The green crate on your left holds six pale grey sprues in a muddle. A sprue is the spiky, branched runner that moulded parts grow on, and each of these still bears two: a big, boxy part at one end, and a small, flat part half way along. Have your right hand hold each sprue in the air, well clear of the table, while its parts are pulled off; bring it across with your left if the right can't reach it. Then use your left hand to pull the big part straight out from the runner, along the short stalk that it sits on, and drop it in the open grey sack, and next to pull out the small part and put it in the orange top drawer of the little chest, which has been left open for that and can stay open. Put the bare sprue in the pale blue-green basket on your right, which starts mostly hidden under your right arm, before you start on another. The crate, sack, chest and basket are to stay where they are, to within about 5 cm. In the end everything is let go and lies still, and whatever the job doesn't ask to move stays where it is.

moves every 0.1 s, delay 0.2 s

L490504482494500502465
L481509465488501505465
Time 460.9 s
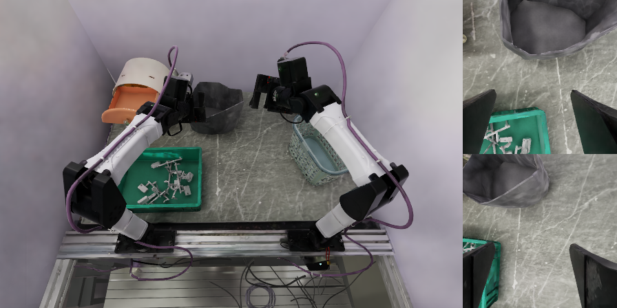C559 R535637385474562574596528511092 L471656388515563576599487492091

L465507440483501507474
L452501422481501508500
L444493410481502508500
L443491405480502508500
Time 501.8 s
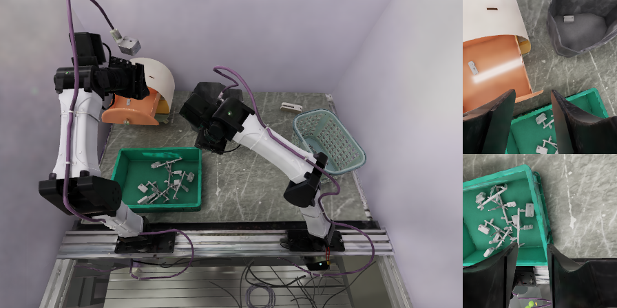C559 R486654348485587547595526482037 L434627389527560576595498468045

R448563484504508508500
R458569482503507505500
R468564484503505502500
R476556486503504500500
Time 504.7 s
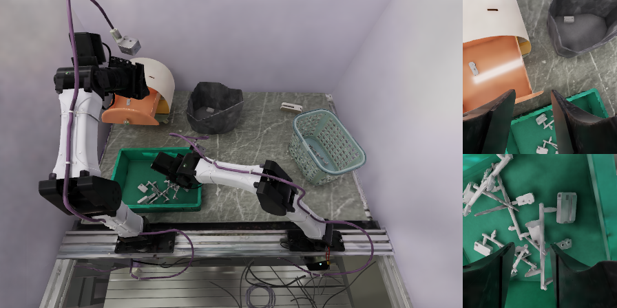C559 R459696341481583552589537474045 L434627389527559576595498468045

R503520503498498496500
R504521502498498496500
R504520502498498496500
R503515501498498497500
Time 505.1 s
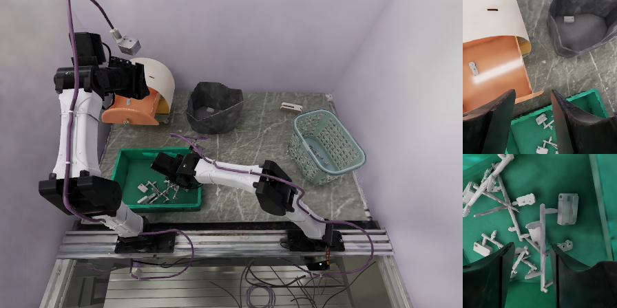C559 R459697341481583552589537474045 L434627389527559576595498468045

R502508499
R500502498
R499499497
R499498498
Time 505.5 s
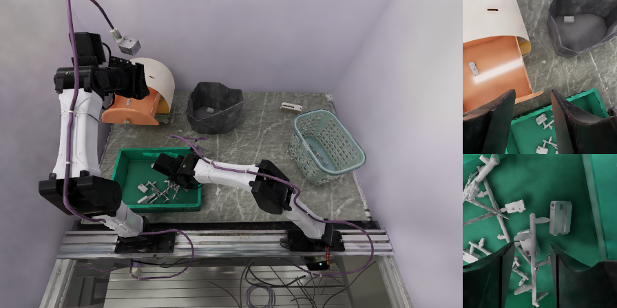C559 R460702342483584551591534475045 L434627389527559576595498468045

R500498498
R500498499
R500498499
R500498499
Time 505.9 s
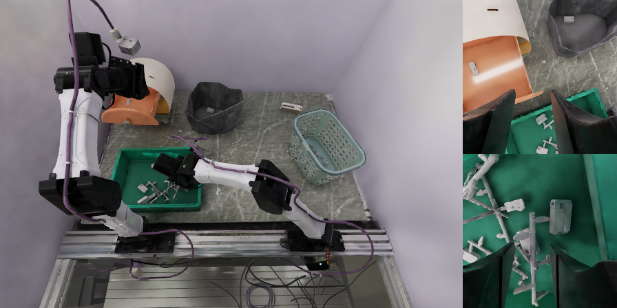C559 R460702342483585550591533475045 L434627389527559576595498468045

R500498499
R500498500
R500498500
R499497501
R499497500
R499497500500501501460 L500500500500500500505
R499497500500501500460 L500500500500500500505
R500497501500501500467
R500497501500501500494
R500497501500500500495
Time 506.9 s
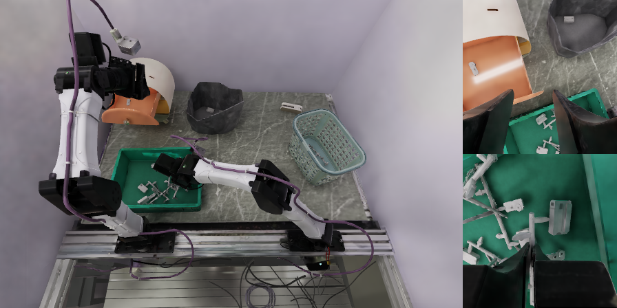C559 R460702342483585550591533475006 L434627389527559576595498468049

R500497500500500500495
R500492500
R499487500
R500480501
R500475500500500500495
